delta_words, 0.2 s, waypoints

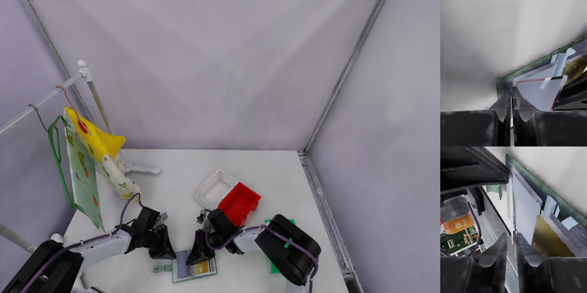R -88 856 214, -84 51 -17, 50 86 10, 10. L -157 875 239, 53 84 11, 82 -54 17, 0. Camera 893, 2 73 68, 100 -3 0

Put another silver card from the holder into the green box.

R right 2 down 1 near 3 tipnear 1 close 1 L left 3 down 6 near 7 tipnear 1 cw 1 tipleft 1
